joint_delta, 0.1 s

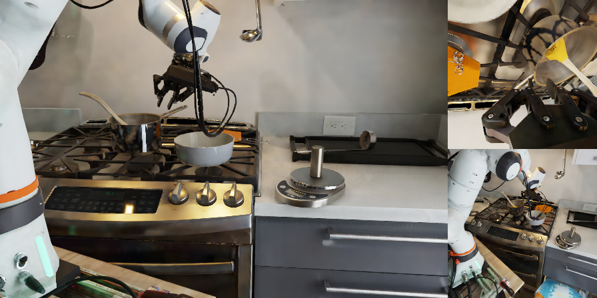R joints -41 35 52 -108 11 140 -50, 658 157 193, 9 55 -83, -71 62 33, 32. Camera -318 -554 414, 85 43 -30, 45 -89 -1

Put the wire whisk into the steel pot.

R558463430500491527644499
